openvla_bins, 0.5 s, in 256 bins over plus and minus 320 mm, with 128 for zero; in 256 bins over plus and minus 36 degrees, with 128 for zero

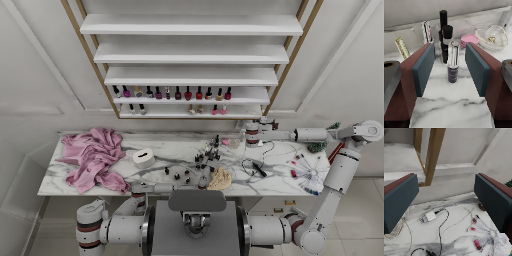R 392 -39 1100, 49 -33 81, 87 16 -46, 59. L 149 151 1409, 30 -46 84, 94 28 -18, 34. Camera 1359, 1 -55 -83

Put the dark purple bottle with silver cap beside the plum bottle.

128 128 128 128 128 128 194 129 126 139 128 128 128 113
